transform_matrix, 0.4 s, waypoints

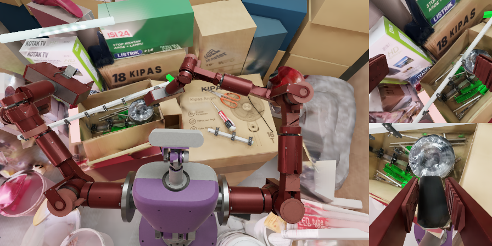R 439 130 216, 20 50 -84, 57 -76 -31, 26. L 380 376 453, 79 -1 -61, -33 -85 -40, 92. Camera -118 -23 1027, 48 0 -88, 3 -100 1
right matrix: 0.798 0.568 0.201 0.439 0.417 -0.761 0.496 0.130 0.435 -0.312 -0.845 0.216; gripper: 0.026
left matrix: 0.520 -0.328 0.789 0.380 -0.519 -0.854 -0.013 0.376 0.678 -0.403 -0.615 0.453; gripper: 0.092

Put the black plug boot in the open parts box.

right matrix: 0.903 0.379 0.204 0.406 0.286 -0.882 0.374 0.224 0.322 -0.279 -0.905 0.165; gripper: 0.000
left matrix: 0.520 -0.328 0.788 0.380 -0.519 -0.855 -0.013 0.376 0.678 -0.403 -0.615 0.453
